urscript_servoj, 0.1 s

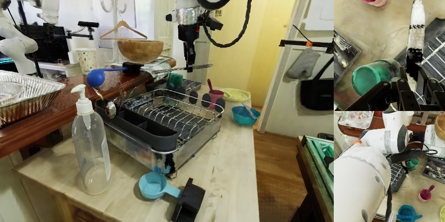R joints -2 10 1 -107 -17 115 -21, 598 -63 231, -3 -26 -97, -47 86 -22, 18. Camera 391 614 380, 36 -82 -44, -91 -42 4
servoj([-0.0271, 0.1788, 0.0216, -1.8620, -0.2963, 2.0104, -0.3634])
rq_move(201)

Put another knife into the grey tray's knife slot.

servoj([-0.0793, 0.1087, -0.0080, -1.9867, -0.3444, 2.2025, -0.5596])
rq_move(254)
